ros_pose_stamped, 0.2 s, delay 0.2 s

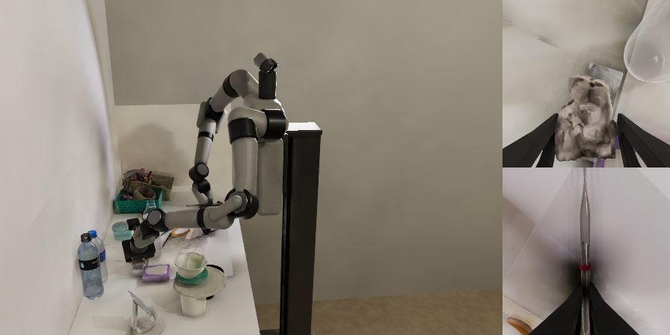R 251 -137 13, 1 -2 -100, -58 82 -2, 5. L 498 110 52, 16 -54 -82, -96 -28 0, 49. Base. Camera 284 1641 935, -11 -93 -34, -99 12 0
right_pose: {position: {x: 0.2508, y: -0.1373, z: 0.0129}, orientation: {x: -0.303, y: 0.953, z: -0.010, w: 0.004}}
right_gripper: {position: 0.0055}
left_pose: {position: {x: 0.4978, y: 0.1104, z: 0.0523}, orientation: {x: 0.765, y: -0.571, z: 0.238, w: 0.178}}
left_gripper: {position: 0.0491}
base: {forward: 0.0000, left: 0.0000, turn_left: 0.000}

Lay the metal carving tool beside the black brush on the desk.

right_pose: {position: {x: 0.2529, y: -0.1402, z: 0.0462}, orientation: {x: -0.293, y: 0.956, z: -0.001, w: 0.008}}
right_gripper: {position: 0.0000}
left_pose: {position: {x: 0.4964, y: 0.1055, z: 0.0520}, orientation: {x: 0.764, y: -0.572, z: 0.238, w: 0.182}}
left_gripper: {position: 0.0072}
base: {forward: 0.0000, left: 0.0000, turn_left: 0.001}
